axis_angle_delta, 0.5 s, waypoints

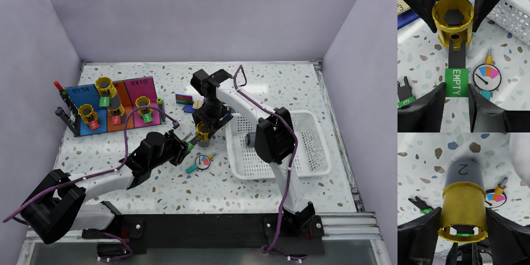R 336 -11 89, 0 1 -100, -72 -69 -1, 56. L 260 63 95, 62 -66 -43, -73 -69 0, 31. Camera -165 19 967, 49 -1 -87, -1 -100 0

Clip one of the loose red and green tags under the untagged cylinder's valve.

right position: 0.0 0.0 0.0; rotation: 0.75 0.66 -0.11 0.1; gripper: 4.2
left position: 1.1 -1.0 -0.1; rotation: 0.59 0.59 -0.56 0.9; gripper: 1.5
